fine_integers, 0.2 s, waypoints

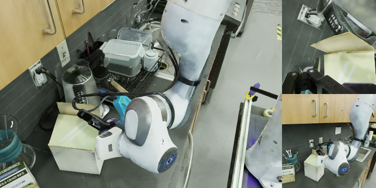R 584 121 208, 87 -36 -33, -44 -31 -84, 89. Camera 241 528 801, 26 -67 -69, -93 -36 0
58364,12114,20791,-16769,15401,-15247,8928

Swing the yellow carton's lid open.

58214,12806,22762,-17103,15447,-15179,8929
